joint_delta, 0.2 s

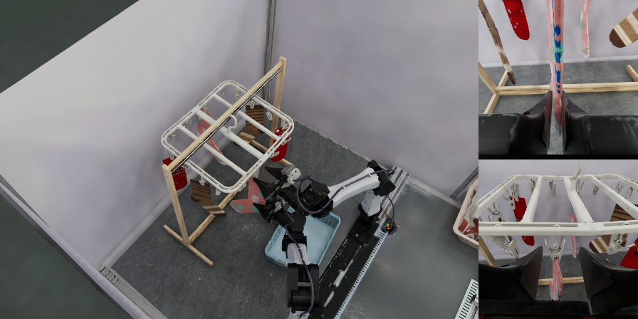R joints 59 98 88 39 64 -28, 361 -6 428, 97 -12 21, -12 -99 2, 55. L joints -56 101 54 55 -53 8, 368 0 222, 100 -6 7, -6 -100 -2, 11. Camera 0 612 1563, 33 -45 -83, -80 -59 0

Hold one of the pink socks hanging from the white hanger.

R484497501465463533501 L489520517520449514489
